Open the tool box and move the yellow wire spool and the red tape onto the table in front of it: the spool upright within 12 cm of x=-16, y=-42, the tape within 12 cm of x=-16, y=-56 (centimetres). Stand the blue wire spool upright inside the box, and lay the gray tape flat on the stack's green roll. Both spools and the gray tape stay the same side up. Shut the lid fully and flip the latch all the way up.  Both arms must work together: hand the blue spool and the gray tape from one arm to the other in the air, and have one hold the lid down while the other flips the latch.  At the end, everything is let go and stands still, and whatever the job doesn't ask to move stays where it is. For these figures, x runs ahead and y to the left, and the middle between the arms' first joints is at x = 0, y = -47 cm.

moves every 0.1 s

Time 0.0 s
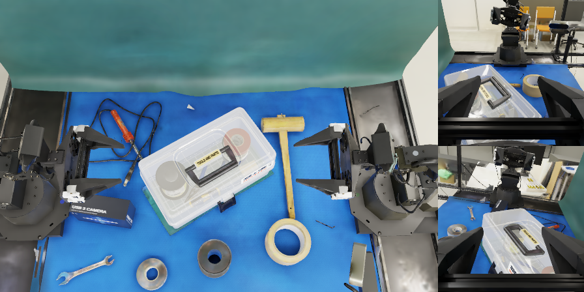C566 R544682320400502499499483598066 L456681317600496504504501400066

R495503500500500492460 L506495500500500504460
R490506500500500485460 L512490500500500507460
R488504501500500481460 L515483500500500508460
R489502501500500480467 L516479500500500508467
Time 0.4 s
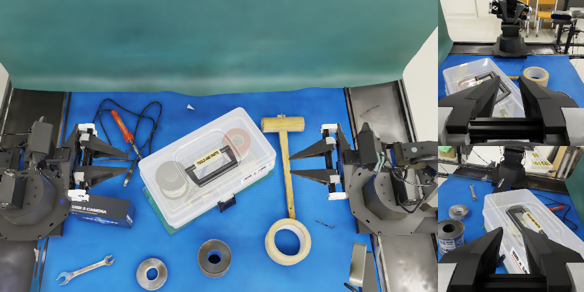C566 R541686320402522499495483598012 L459680317600506504504502400012

R493500501500500479479 L514487500500500513480
R497500501500500479500 L512496500499500517500
R499500506500500482500 L507500500499500520500
R500500511499499485500 L505501500499500521500
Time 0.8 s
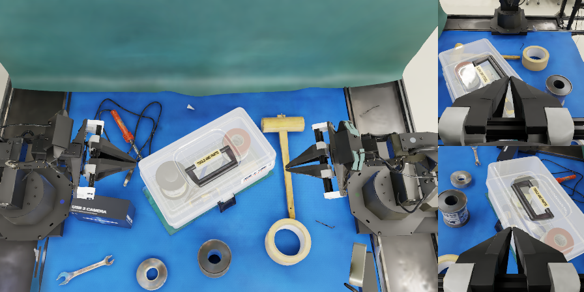C566 R540690321412547498488482598000 L463682317595530503503502400000

R501500518498498486500 L503501498499497518500
R501501520497498485500 L502501496500494514500
R501502520497498484500 L502501493502493514500
R501503519498497483500 L502502493503492515500
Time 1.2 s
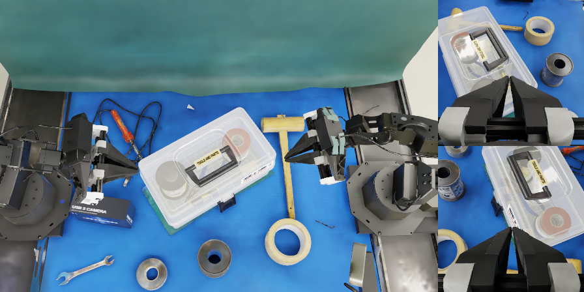C566 R541694328425565495481485597000 L463686314586551508510500400000

R501504519499496482500 L502502494501491515500
R501503520500496483500 L502503494500490516500
R501503520501496483500 L502504495499490516500
R502504521503495483500 L502503494498489516500
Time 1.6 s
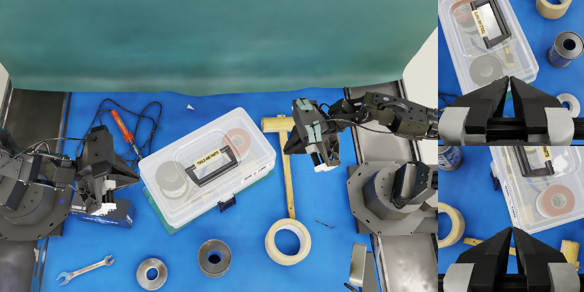C566 R541699334443582491472491596000 L463691311570570517520503402000

R503507526502493488500 L503512493497488513500
R504510531500490493500 L502520491496486511500
R505511535497491499500 L503526489497486507500
R504509532495492503500 L503525490499487504500
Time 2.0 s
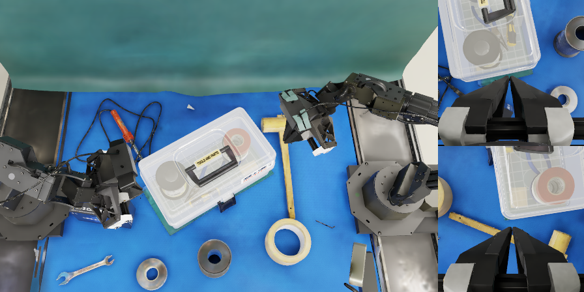C566 R542706344453587485458494591000 L463701308555580524536503407000

R502506526494493505500 L503522492500490501500
R501503520495495505500 L500519496501492501500
R500501516496496504500 L500515498501494500500
R499499514497497504500 L500513499501494500500
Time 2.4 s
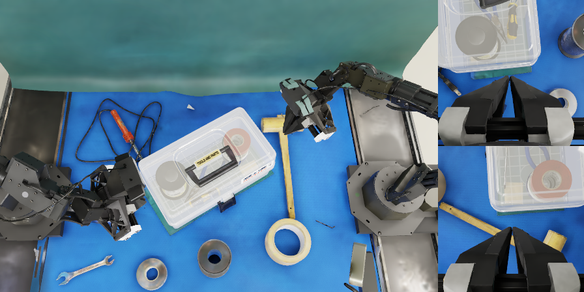C566 R543710351453585476452498587000 L464709305550582529545504411000

R499497512498497504500 L500510499501495500500
R499496511498498504500 L500507499500496500500
R499495509499498503500 L500505500500497500500
R499495508499498503500 L500505501500497499500
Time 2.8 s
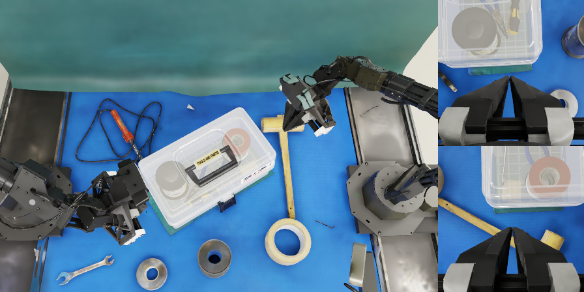C566 R544712354453584472448499586000 L464713304548583531549504413000

R499495508499498503500 L500505501501497499500
R499495508499498503500 L500504500501497499500
R499493507499499503500 L500502500
R498492505500500503500
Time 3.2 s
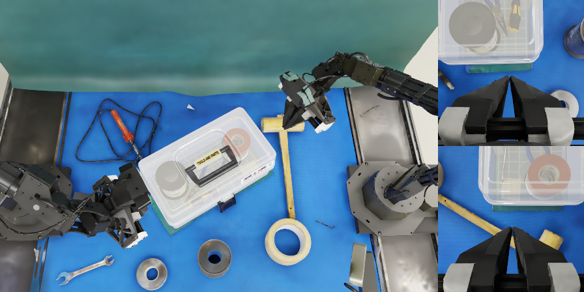C566 R544714356453583469446500584000 L464715303546583532551505414000

R498491503501500503500 L500497503
R498490502501501503500 L500496503
R498491502 L500496503
R498491502 L500496502
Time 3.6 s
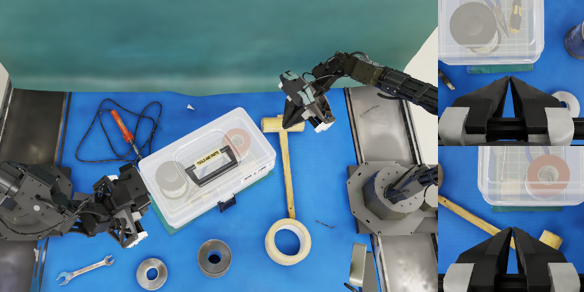C566 R544713356452582469446500584000 L464715304546582533551505414000

R498492502 L500496501
R499492502 L499497501
R500495500 L500498501
R500497500
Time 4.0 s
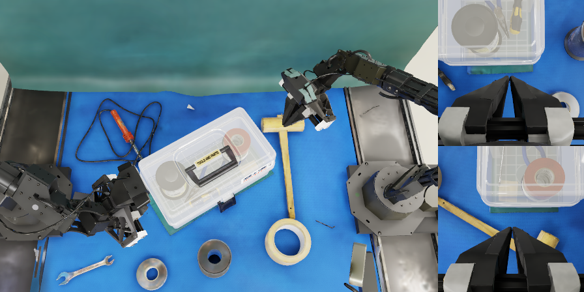C566 R543712357451582470447499585000 L464715304547582533551505414000

hold
hold
hold
R499510495 L503509497499499500500
R498520490 L506519495
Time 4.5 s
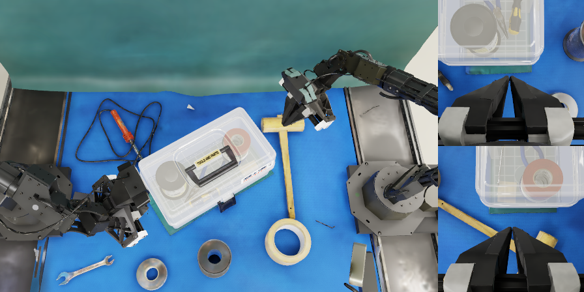C566 R543712357450581471448497585000 L464716303548582532552503415000

R498532483 L511530493
R498539476 L512537492
R499534478498499498500 L509530494
R498531480497499498500 L509524497501500502500
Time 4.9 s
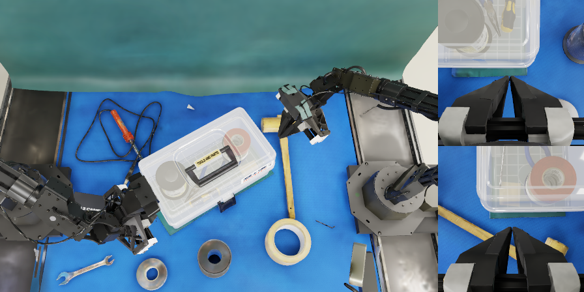C566 R542721352448581473448496585000 L468726301547582532553503415000

R496531479498499498500 L511522499
R494525479498499498500 L512515502
R494517480498499497500 L512507507
R496511482498498497500 L511501510
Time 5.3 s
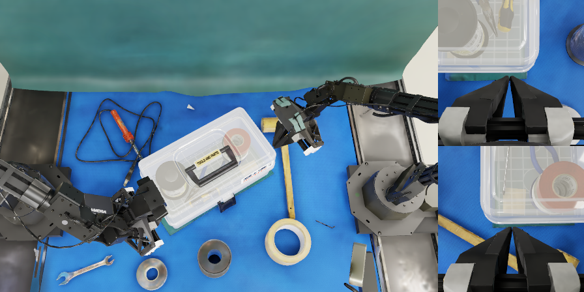C566 R539726348448581473448495585000 L470731302546583533553504415000

R497509483498499497500 L510498510
R498508484497499497500 L509497508
R499507485497499498500 L509497509
R500507485498498498500 L509497509
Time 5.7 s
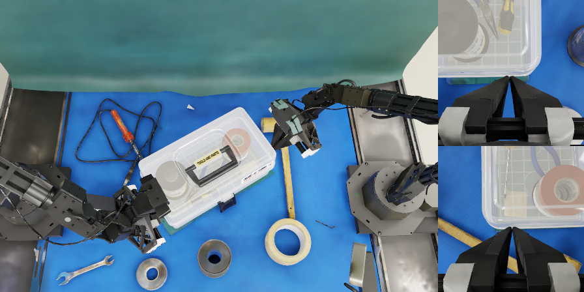C566 R538726347448581473449496586000 L471731303546583532551505414000

R500507485498498498500 L508497508
R498499487499498499500 L507490510501498499500
R497492489501498500500 L505483512502498499500
R495481493503499503500 L504472515503497500500
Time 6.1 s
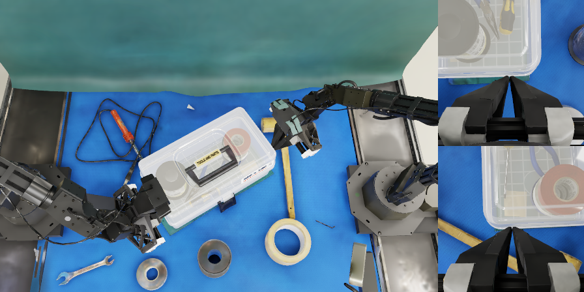C566 R538724347448582475451495587000 L471729304545583533550507414000

R492473497506499505500 L502463517504497500500
R488467503507500506500 L499458522504497500500
R486464507508500506500 L497456524504497500500
R483465512509501507500 L494456528504496500500
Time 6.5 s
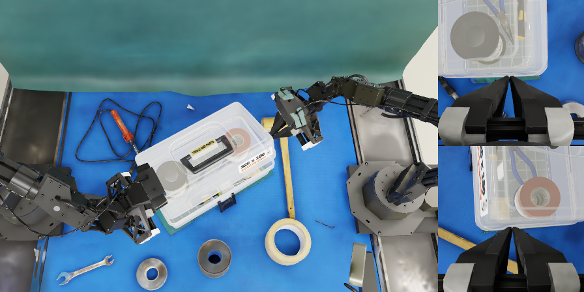C566 R535713351442580484454484587000 L468718308542583537550513414000

R481466516509501507500 L491457530504496500500
R478468520509501507500 L489460534505497500500
R476471524509502507500 L487463535505497500500
R475477526509502507500 L485469537505497500500
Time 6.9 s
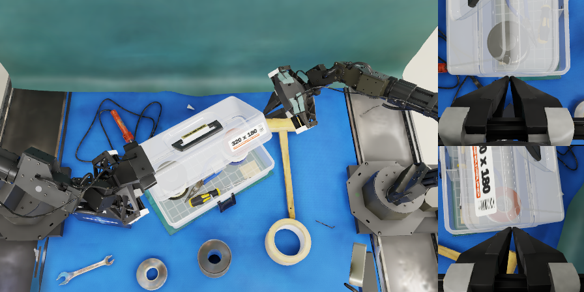C566 R530702360435576496459469586000 L462707317539582542550519415000

R474483528509502507500 L484474537505497500500
R480491517506500504500 L490481527504498500500
R480495518505501504500 L489487529504498500500
R477497523507501504500 L486490533505499501500
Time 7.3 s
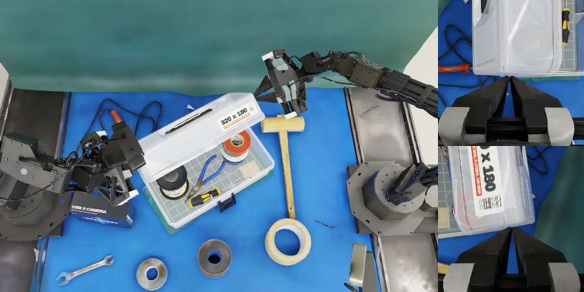C566 R524697369430571505464459583000 L457701326538581545550523416000

R480498517505500504500 L489492528504498501500
R479501519506500504500 L487496530504498501500
R477504523506501504500 L484499533505499502500
R481504517505501503500 L488500527504499501500
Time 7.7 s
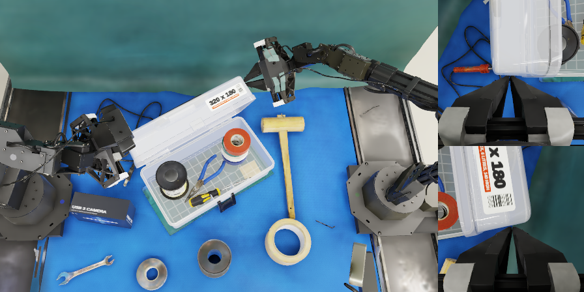C566 R518697378427567513468450580000 L451700335536580549550528418000

R481507516505501503500 L489504526504499502500
R479509519506500504500 L487506528504500502500
R477513522506501504500 L485510531504499503500
R478514521506501504500 L486512529504499502500
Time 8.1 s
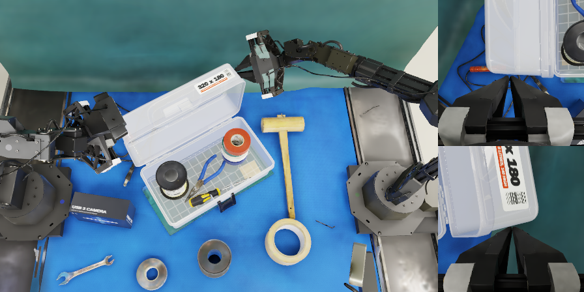C566 R513699387424562520473441576000 L445702344534578552550532419000

R481515516506501503500 L489513524504500502500
R482516513505500502500 L491513520503500502500
R485516507503500501500 L494511516
R486513504502500501500 L496509513502500501500
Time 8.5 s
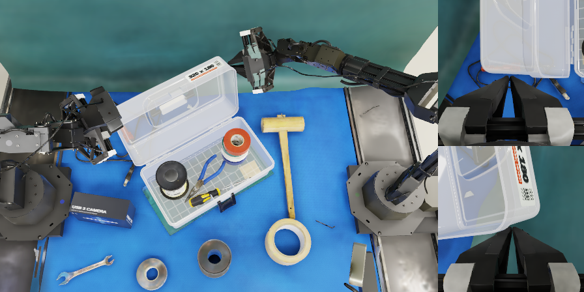C566 R509703394423558527476435572000 L441706351532577555549536421000

R489509498 L499506507
R491504494 L502503503
R492503492 L503501501
R493503491 L503500501
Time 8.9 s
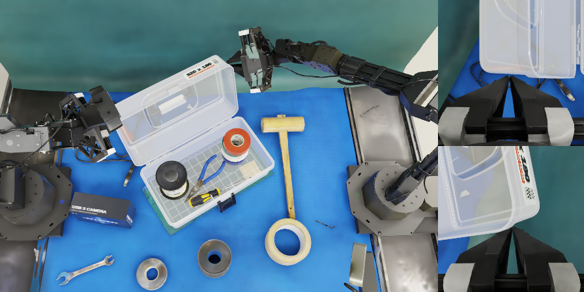C566 R509704395423557528477434572000 L440707352532577556550537421000

R494503494 L501501500
R496502495 L500502499
R499502499 L497501496
R503502501 L494501493
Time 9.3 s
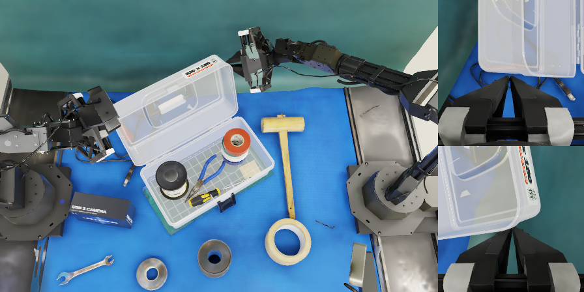C566 R509704395422557527476435572000 L440706352533576556549537421000

R509499502498498500500 L494498487498500501500
R515497503 L495496483498500500500
R519493500497499499500 L498494482
R522490498497500498500 L501493483498500499500
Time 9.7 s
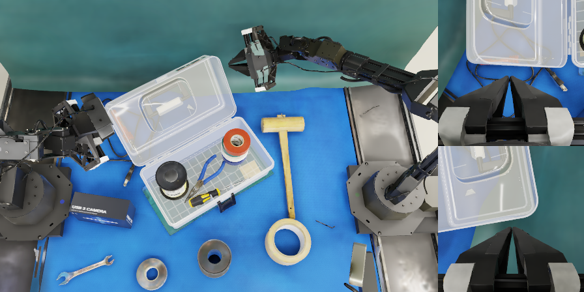C566 R512703395422558522474437573000 L438705346533577555549536420000

R521490495496500498500 L503493486
R518494494497500498500 L504492490
R516496495498501498500 L504492492499500499500
R514496496498501498500 L504493494
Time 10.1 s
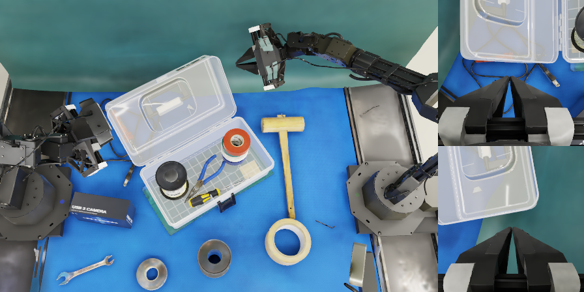C566 R516701393423560519472440575000 L438704343533578554549535420000

R513496496 L504494494
R513497496498501499500 L504494494498499499500
R513497496497501499500 L504494494
R512498496497501499500 L503494495
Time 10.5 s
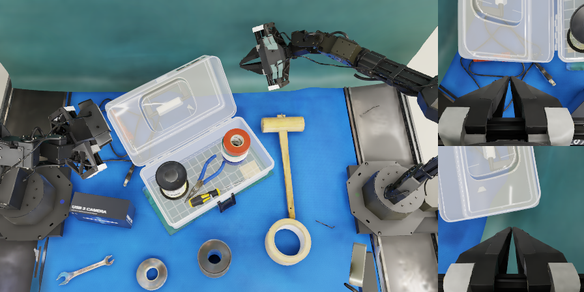C566 R518699392423561517471442576000 L438703341534578553549534420000

R510500499 L503496496
R508501500 L503497497
R507501501 L503497499
R506501500 L503497499
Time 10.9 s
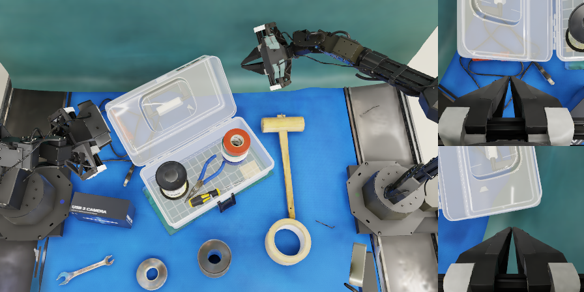C566 R518699391423562517470442576000 L438703340534578553549533420000

R506501501 L503497499
R506502501 L503497499
R505501501 L503498500
R503500501
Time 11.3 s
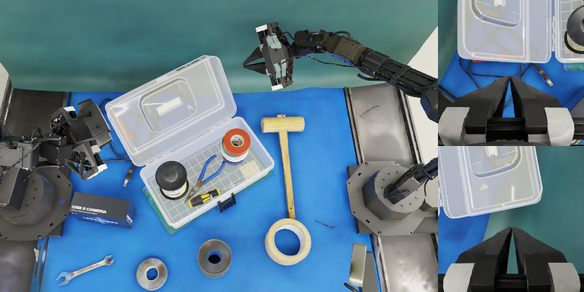C566 R520699392424562517471443577000 L439702340534578553549533420000

R502501500
hold
hold
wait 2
R503503490498500498500 L507504490499500500500
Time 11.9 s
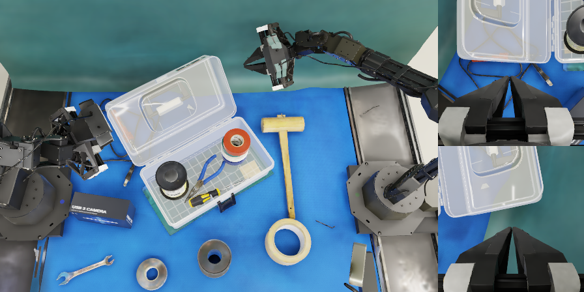C566 R520699391424563518471443577000 L439702340534578553550532420000

R508506480497499496500 L515508481498500500500
R511509471495499495500 L522511471497501501500
R510511465495498494500 L524511469497501501500
R509512464495497494500 L523511471497500501500
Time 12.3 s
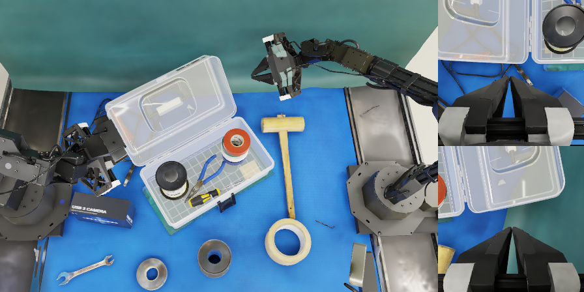C566 R525702384428568515469449580000 L447706331533581549550530419000

R509513464495496494500 L524511471497500501500
R511513464494497493500 L525512471497500501500
R511513463494497493500 L525512470496500501500
R509515462494496492500 L528515475495501501500
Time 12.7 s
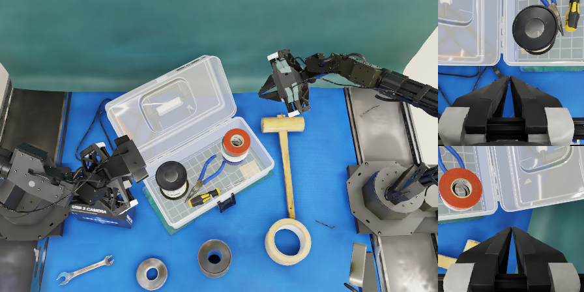C566 R530705372433573508464457583000 L456711321531583546550527418000

R506517463493496491500 L531517481494500501500
R504516469494496492500 L527515487495500500500
R499517473494496491538 L528516497494499500540
R495518476493496490538 L529517505494499500540
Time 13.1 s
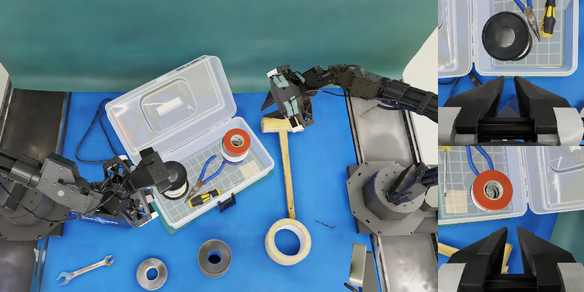C566 R531710363440580501458468585020 L466717316530586541550522416020

R492519478493496490527 L529516510494499501529
R492513486496496493508 L517509507496499500509
R488511490497496494500 L514506506496500500500
R485512491496496493500 L513506505496500500500
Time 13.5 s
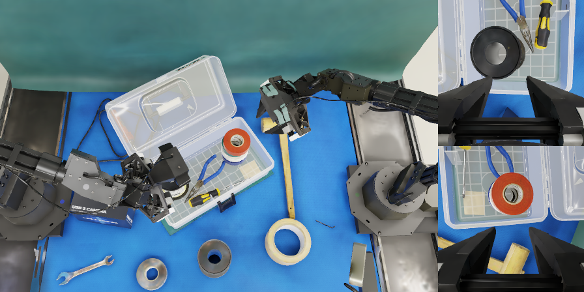C566 R529714357447585494454477586037 L473722319528589536550518416039

R484513490496496492500 L514505508497500499500
R485512490496496493500 L512504507497500499500
R488509493498497496500 L508502504
R490508495498497496500 L504499503
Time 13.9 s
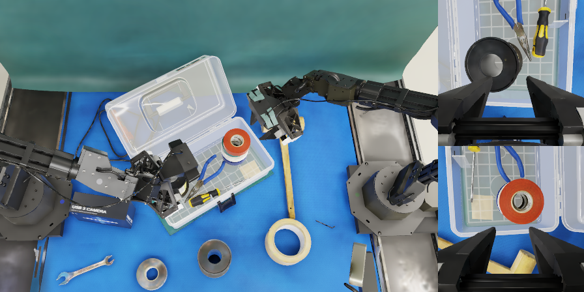C566 R526717355453588489450484585037 L476724321527590534551516415039

R490507495498497496500 L501497501
R490507494498497496500 L501496501
R489508493498497496500 L500496501
R489508493498497496500 L500496501
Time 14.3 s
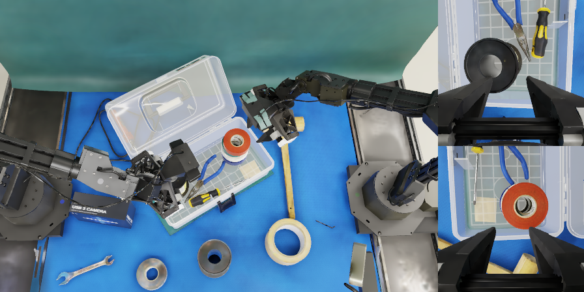C566 R524719353457589486449488585037 L477725321527590533550516415039

R491506495499497497500 L500496501
R493504497500497498500 L500496501
R494503498 L499497501
R494502498 L500497501
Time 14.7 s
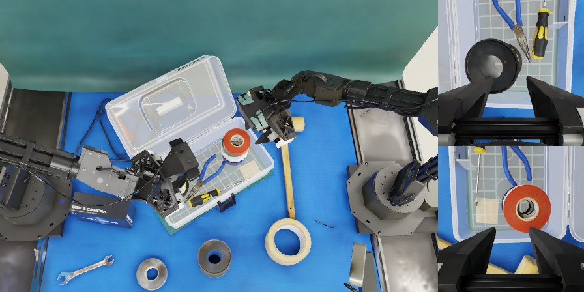C566 R524720353459590485448490585037 L477724321528590533551516415039

R494502498 L500498500
R495502498
R496502498
R497500499
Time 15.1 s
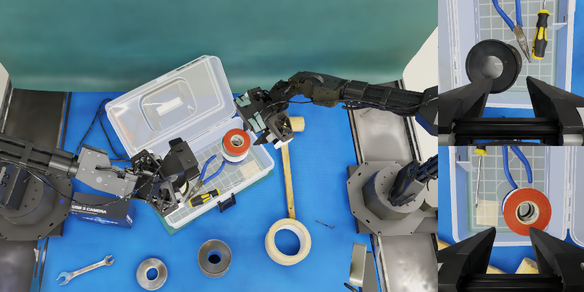C566 R523721352459590485446490584037 L477724321528590533551515415039

hold
hold
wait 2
R498510498 L501509502
R495518497 L502517505
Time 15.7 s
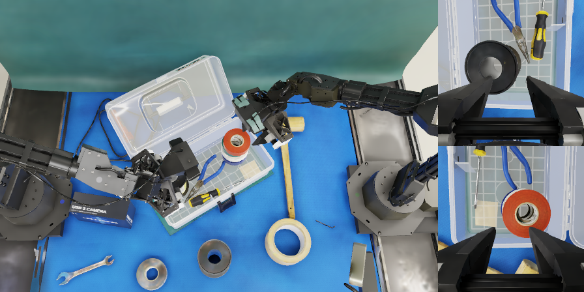C566 R521722352459590485446490584037 L478724321530590533550515415039

R494523496 L502523508
R498524494 L501526509
R499521494 L500525507
R501517495 L498521505
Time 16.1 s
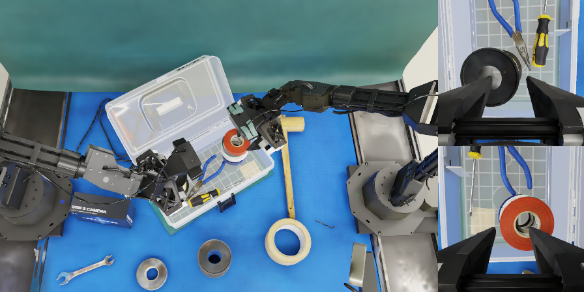C566 R519728351459590485447489584037 L479729323531589533550514415039

R502515496 L498519504
R502514497 L497517504
R502513496 L498516504
R502511497 L497515504500499503500
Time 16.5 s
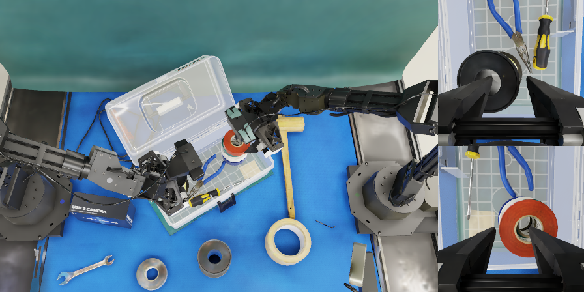C566 R518731351459590485447489584037 L480732324531589533550514415039

R502511496 L497516504500499503500
R503512496 L497516504500498503500
R503510497 L496515504
R504507497 L496512503
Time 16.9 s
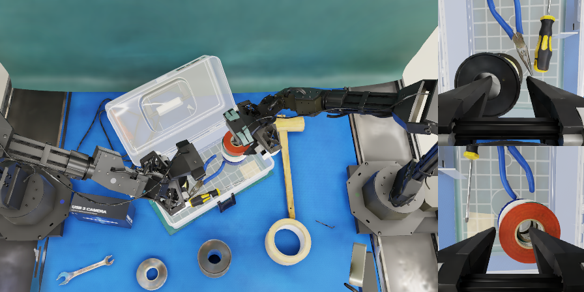C566 R517733351459590485447489584037 L480734324530590533551514415039

R505505497 L496510502
R505504497 L496509502
R505505497 L495509501
R505505497 L496507501
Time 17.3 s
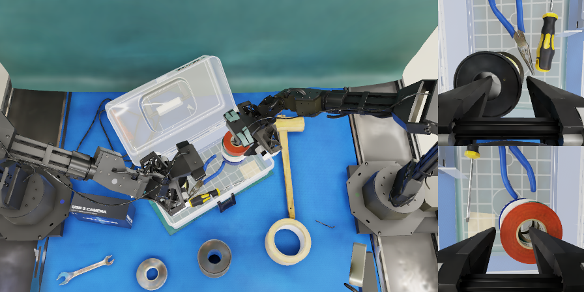C566 R518734350459590485447490584037 L480735325529590533551515415039

R503503499 L498504501
R502501499 L499502501
hold
hold
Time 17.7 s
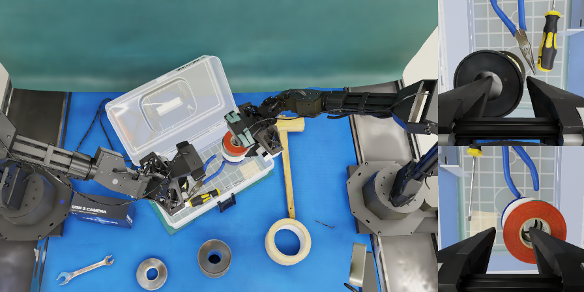C566 R518734350460590485446490584037 L479736325528590533551515415039

hold
hold
R500500500500500501462 L500500500500501499460
R500500501500501501462 L500500500500500499460
R500499501500501500477 L500499501501500500475
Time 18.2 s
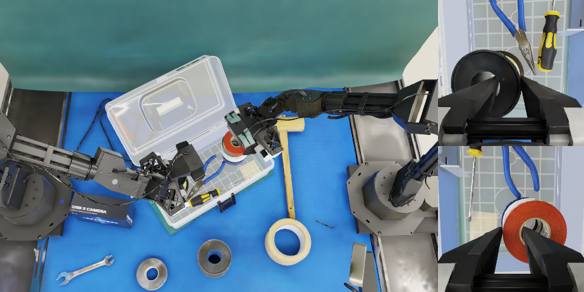C566 R518735350459590485446490584022 L479736325528590533551515415024

R500499501500500500478 L499499501501500500477
R501499501500500500478 L500499500500500500477
R500499501500500500478 L500499500500500500477
R500497501 L500494500
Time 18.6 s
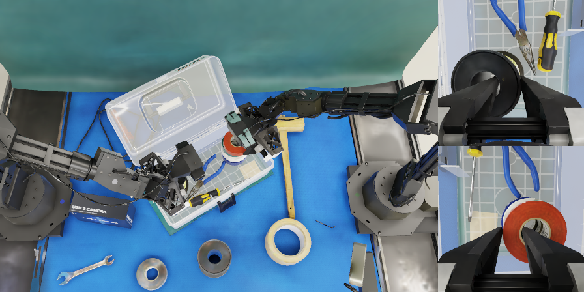C566 R518735350459590485446490584022 L479736325528590533551515416024

R500494501 L500490500
R500490501 L501481499
R499485502 L503472499
R497480502 L506460499500501497490
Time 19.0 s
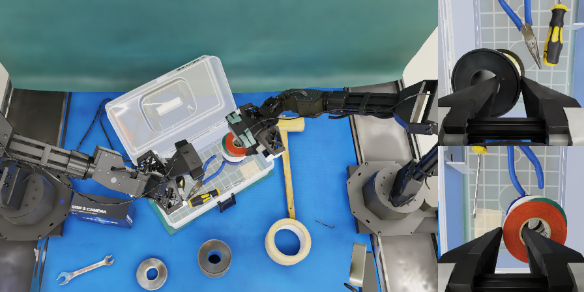C566 R520734349462591483445492583022 L477734325524591534551518416023

R495474503 L508452498499501495490
R495471503501501503490 L507449498499500495490
R494470504501501503490 L507449498499500496490
R494472504 L507454498500500496490
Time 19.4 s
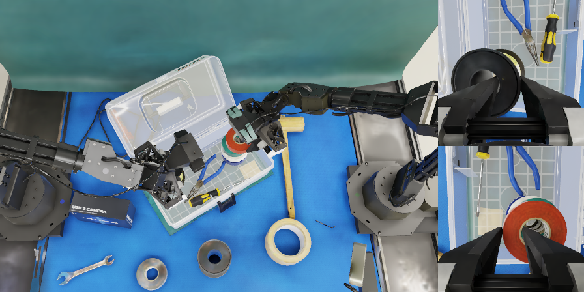C566 R520727349462591483446492584022 L478721325524591534551518416023

R494474504 L507458498500501496490
R495479503502500503490 L506470498500501496490
R495485504501501503490 L506479497499501495490
R494489503 L506485497499501495490
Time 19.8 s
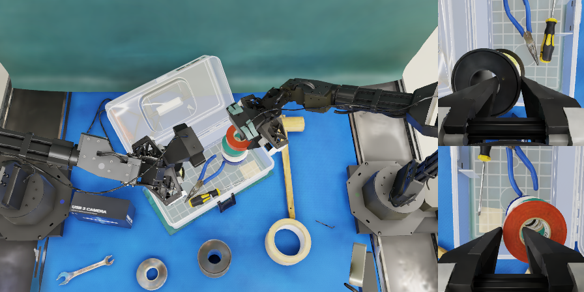C566 R520724349462591484445492583022 L478716325524591534551518416023

R495490503 L506486497499501495490
R494490503 L507486498500501496490
R494490504 L506487498500501496490
R495492503 L505489498500501496490
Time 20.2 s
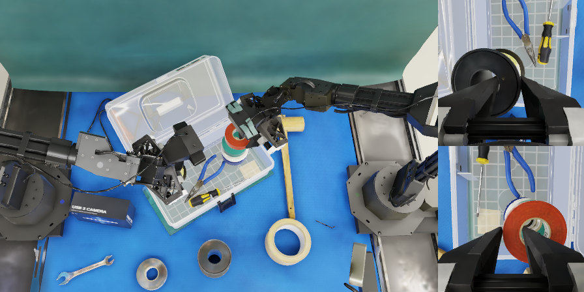C566 R519722349460590484446491584022 L479714325526590534551516416023

R497495501 L503493498
R499497501 L503496499
L502498499
hold
